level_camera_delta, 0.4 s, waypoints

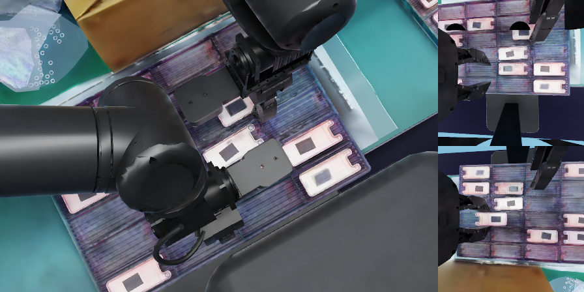R 55 705 195, 0 100 0, -50 0 87, 43. L -11 705 10, -1 100 0, 48 1 -88, 50. Camera 755, 0 99 16, 100 0 0

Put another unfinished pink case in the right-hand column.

R538502520499500500490 L533503532501499499499
